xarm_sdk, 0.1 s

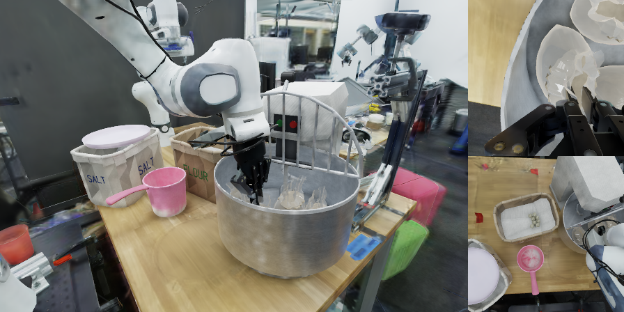R 529 -160 190, 5 -13 -99, 96 27 2, 14. Camera 218 -506 508, 54 74 -40, 80 -60 -4
arm.set_servo_cartesian([528.7, -160.3, 189.8, 179.0, 8.2, 105.2])
arm.set_gripper_position(131)

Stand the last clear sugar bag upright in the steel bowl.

arm.set_servo_cartesian([525.7, -174.0, 193.0, 179.7, 10.5, 103.8])
arm.set_gripper_position(0)
